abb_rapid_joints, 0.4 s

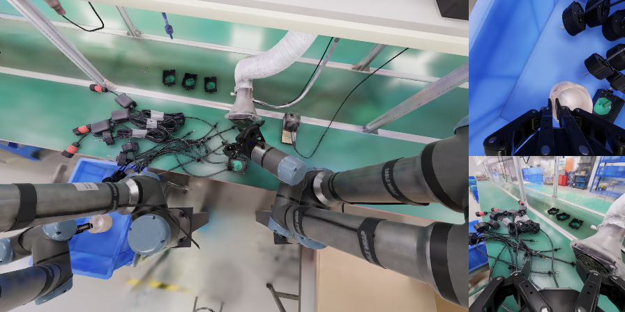R joints -21 -83 -163 29 68 15, 353 0 176, 62 56 -55, 67 -74 0, 88. L joints 23 -113 -138 -20 82 95, 4 687 -65, 12 4 -99, 31 -95 0, 10. Camera 72 2 769, 31 -2 -95, -3 -100 2
T_ROB_R: MoveAbsJ [-21.2,-82.5,-162.6,29.0,67.9,15.1], vmax, fine, tool0;
T_ROB_R: g_MoveTo 87.6;
T_ROB_L: MoveAbsJ [22.7,-112.7,-137.7,-20.3,82.4,94.5], vmax, fine, tool0;
T_ROB_L: g_MoveTo 10.1;

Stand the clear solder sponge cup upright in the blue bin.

T_ROB_L: MoveAbsJ [22.8,-120.9,-137.9,-11.9,82.4,94.6], vmax, fine, tool0;
T_ROB_L: g_MoveTo 0.0;
